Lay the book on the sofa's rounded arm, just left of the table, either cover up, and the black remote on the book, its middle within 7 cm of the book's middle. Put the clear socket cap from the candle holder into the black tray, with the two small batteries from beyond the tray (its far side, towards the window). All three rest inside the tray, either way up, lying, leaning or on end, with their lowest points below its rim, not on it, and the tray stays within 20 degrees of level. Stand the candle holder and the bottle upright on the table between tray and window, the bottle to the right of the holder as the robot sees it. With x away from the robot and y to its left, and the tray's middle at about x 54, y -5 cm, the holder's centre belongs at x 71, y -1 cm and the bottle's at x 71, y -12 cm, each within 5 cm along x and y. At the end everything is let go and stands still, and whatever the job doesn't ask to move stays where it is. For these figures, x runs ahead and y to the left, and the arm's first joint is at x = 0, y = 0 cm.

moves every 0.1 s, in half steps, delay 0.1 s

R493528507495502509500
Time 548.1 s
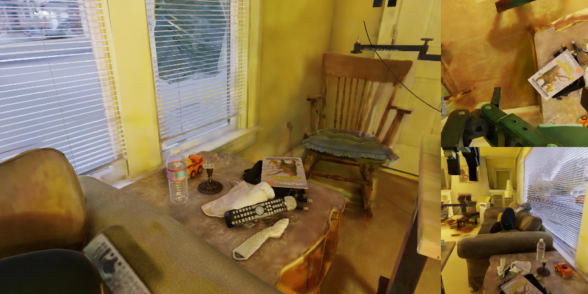C524 R615497470502600502423503436088e677418369

R485554514490504518500
R477580520485504526500
R473594524481504531500
R469598526481504534500
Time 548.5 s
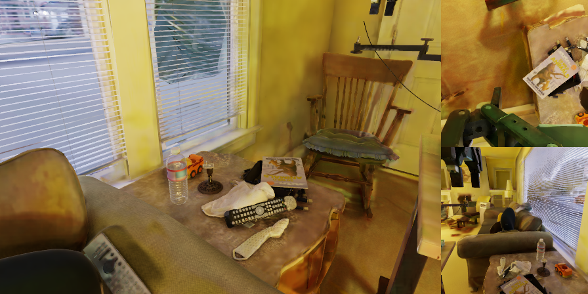C524 R614506472493600497421493439088e676417372

R474570520486502525500
R471570520487500523500
R469570520487500526500
R463582524485502532500
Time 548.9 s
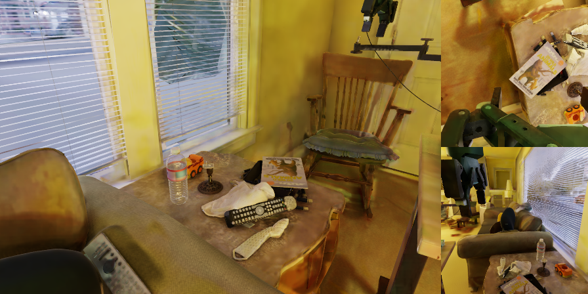C524 R611517475481598489422478442088e673415380

R474566520489502525500
R476572524489502525500
R472574526487502526500
R469584529486502531500
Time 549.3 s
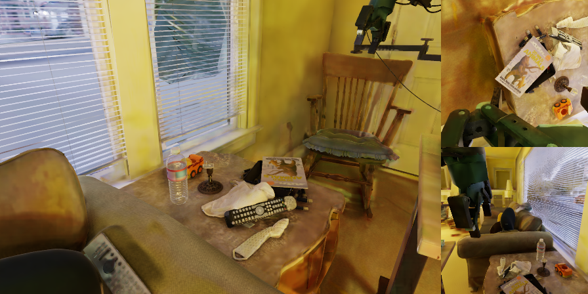C524 R607529477466592481425461447088e667414390

R479568527490502520500
R481572534490502520500
R474574538490502523500
R470582543489502528500
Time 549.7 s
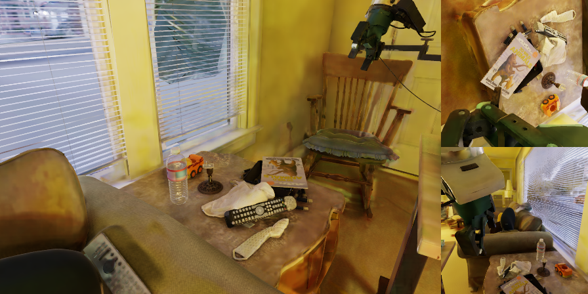C524 R603540479453585476430447452088e657414401

R483568538491500519500
R483574538490500518460
R477576538487500521460
R473584540485500526460
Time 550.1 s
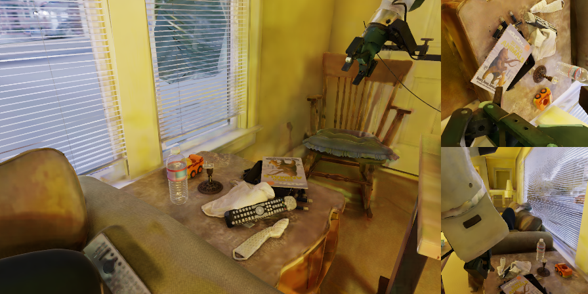C524 R600550481443577472435437458071e643417413

R484570536488498519460
R487578539489498522466
R480580538487500526475
R471586539486502531484
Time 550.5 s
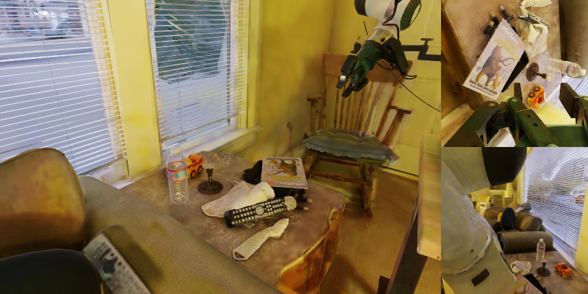C524 R599559484436570469440429463039e632425425

R481570534489500525494
R478576534489500525500
R474578536486502528500
R468582539485504532500
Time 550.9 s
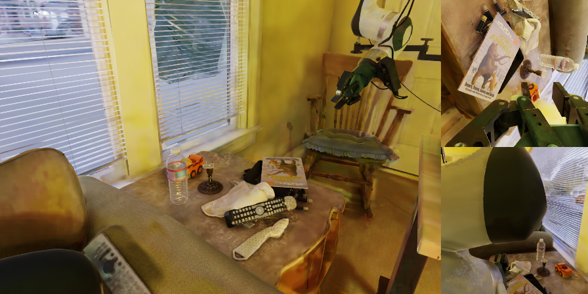C524 R596570487428560465448420469033e625436439

R477566533490502526500
R478572534489502528500
R474574536488502529500
R470580540485504535500
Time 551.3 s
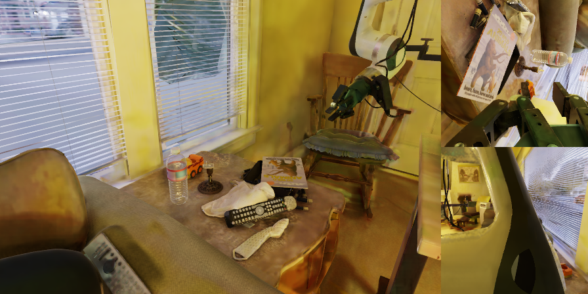C524 R593583490420547463458412478033e625452452

R477564535490502529500
R478570534489504530500
R477572535488504532500
R471578539486506533500
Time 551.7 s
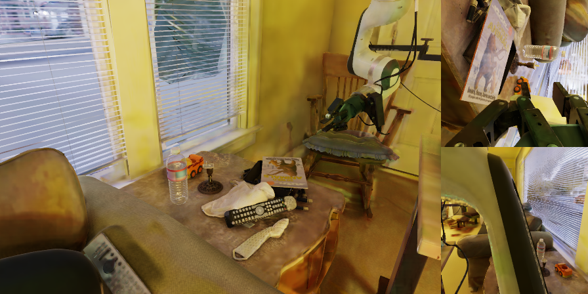C524 R591592492415536462467407484033e627466460

R477562533490504529500
R478570531489504528500
R478572531490504526500
R474574533489504528500
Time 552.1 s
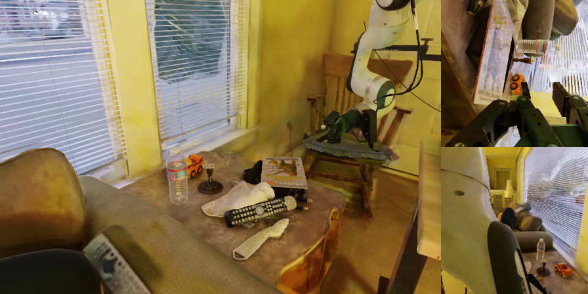C524 R588603495411524462478403490033e632483465

R476578530490502523500
R479574527490502520500
R482564524491502516500
R484544524494502513500
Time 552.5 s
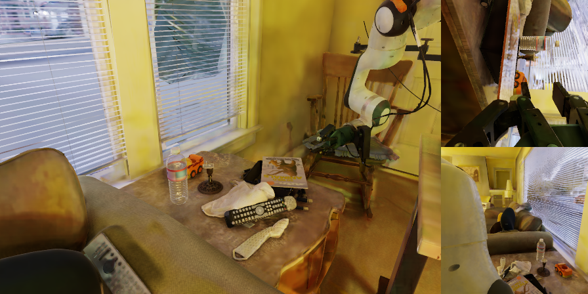C524 R586616496409516462485401494033e637498467

R486532522495502512500
R487522521495502509500
R488516519496502507500
R491512516496502507500
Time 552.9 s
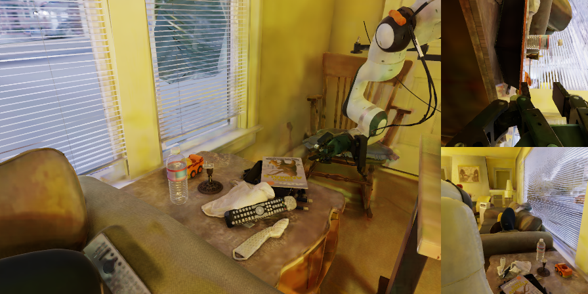C524 R585622497408514462488401494033e639508467

R492510515496502507500
R492510515495502506500
R492510515495502506500
R494508513496502504500e524528497
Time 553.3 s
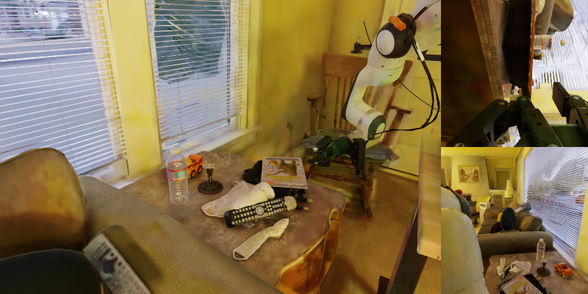C524 R584625497409513462488401495033e640511466

R494502513496502504500e523520499
R497498513
R501498511
R502498510
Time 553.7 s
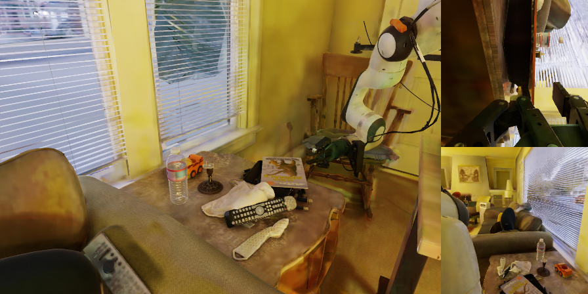C524 R584625498408510463490401496033e641514466

R499500507
R499500507
R499502504
hold
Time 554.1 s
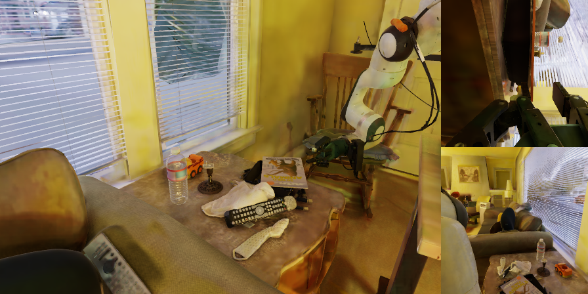C524 R583625499408511462490401496033e642514466

hold
hold
hold
hold
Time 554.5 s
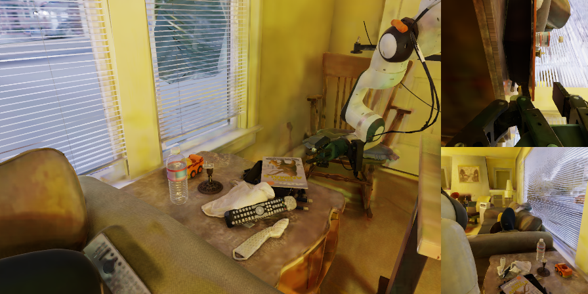C524 R584625499408511462490401497033e642515466

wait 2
R485506492
R471516488
R458516481
R450516478
R453512477
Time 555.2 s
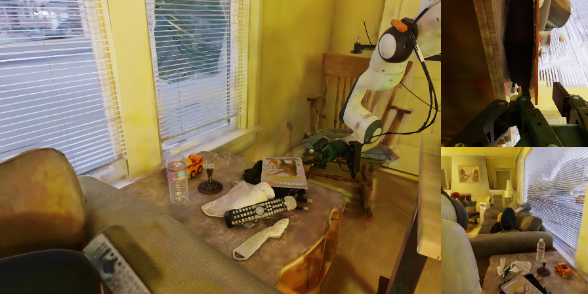C524 R579627497408510463491400497033e641515465

R458508481
R465504485
R472502489e490488502
R478500491e493486502
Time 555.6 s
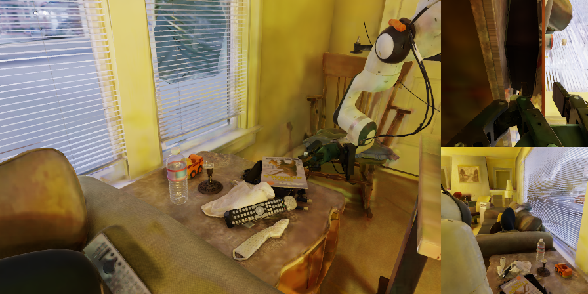C524 R574628495408510461490401496033e639516465

R482498490
R492496491
R498496490
R502496491500502500468
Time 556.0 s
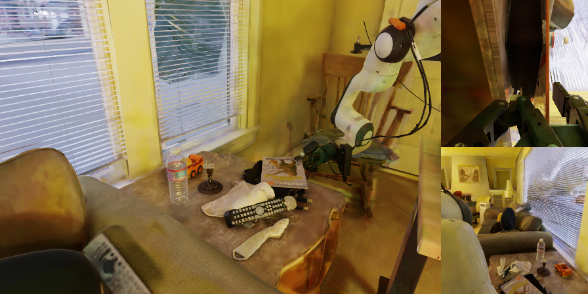C524 R571628495408510462490401496033e638516465

R502496491500502500468
R502496491500502500471
R502494491500502500481
R501494493500502500490
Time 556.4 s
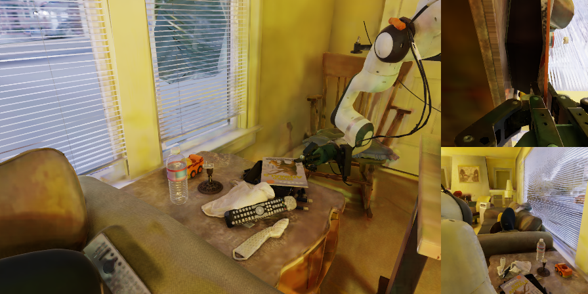C524 R571627495408509462492400497007e639516465

R504504493503500497494
R502506494503500497494
R502506494504500496494
R502506494
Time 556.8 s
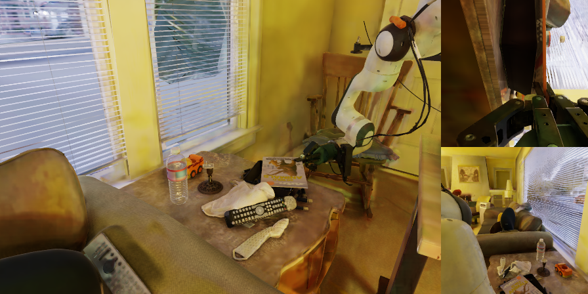C524 R571627494408508463492400498006e639515465

R501508496
R500508497
R500510497
R499498499502498504495
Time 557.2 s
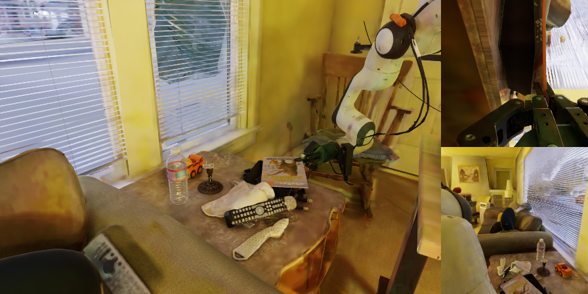C524 R572626494407509463491400498006e639513466

R500488500498498511494
R500476500495498514495
R500464500493498520495
R512444505493500520495
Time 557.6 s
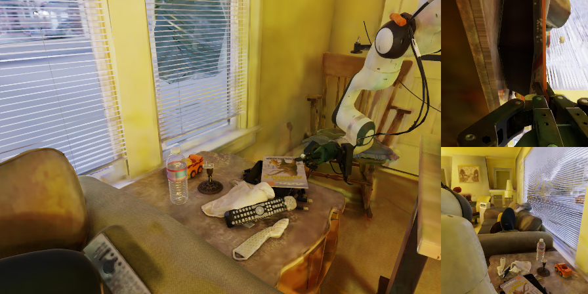C524 R571626494408508463492400497006e639513466

R525426511493500517495
R542410519493500517495
R553394525491500516495
R545404521491500516495
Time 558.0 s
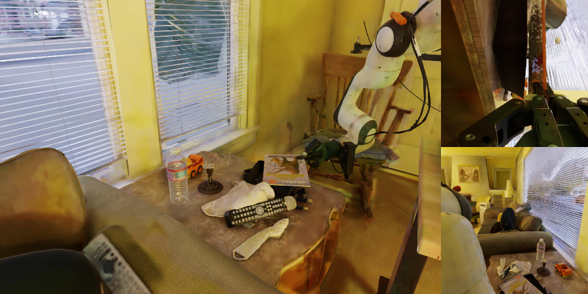C524 R575622495407507463494400496006e640511466

R530420511491498513495
R514436502491498513495
R505448494490498515495e524490506
R502454494490496515495e524496503
